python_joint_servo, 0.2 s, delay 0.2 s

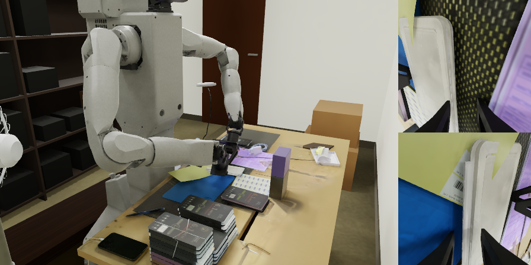R joints -42 -34 89 101 56 30 29, 329 125 24, -18 65 -74, -22 71 67, 27. L joints 25 79 -81 -114 -58 -17 4, 293 240 20, 17 -64 -75, -20 73 -66, 28. Camera 958 -983 679, -53 77 -34, 82 57 0
right.servo_j([-0.734, -0.586, 1.556, 1.763, 0.977, 0.524, 0.502])
right.gripper.move(0.027)
left.servo_j([0.432, 1.377, -1.409, -1.996, -1.021, -0.305, 0.077])
left.gripper.move(0.028)

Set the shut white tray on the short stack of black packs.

right.servo_j([-0.730, -0.587, 1.556, 1.767, 0.975, 0.522, 0.505])
right.gripper.move(0.028)
left.servo_j([0.432, 1.374, -1.408, -1.999, -1.027, -0.308, 0.052])
left.gripper.move(0.029)
